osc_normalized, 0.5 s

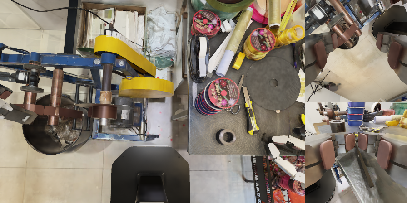R 324 -434 35, 56 79 -26, 81 -58 -2, 17. L 440 426 160, -8 -3 -100, -67 -74 8, 102. Camera 364 19 838, 13 -2 -99, 0 -100 2

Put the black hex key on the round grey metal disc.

[0.043, 0.004, 0.052, -0.008, 0.010, 0.002, 0.67, 0.000, 0.000, 0.000, 0.000, 0.000, 0.000, -1.00]
